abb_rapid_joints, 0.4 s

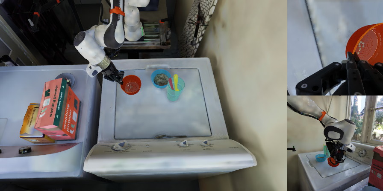R joints -16 10 2 -115 29 122 -19, 585 -52 75, 8 42 -91, 18 89 42, 3. Camera 1128 66 958, -46 1 -89, 2 100 0
MoveAbsJ [-16.3,10.4,2.4,-115.0,29.3,122.0,-19.5], vmax, fine, tool0;
g_MoveTo 3.4;

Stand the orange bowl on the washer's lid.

MoveAbsJ [-16.2,9.6,2.7,-119.7,30.4,126.9,-21.7], vmax, fine, tool0;
g_MoveTo 0.3;
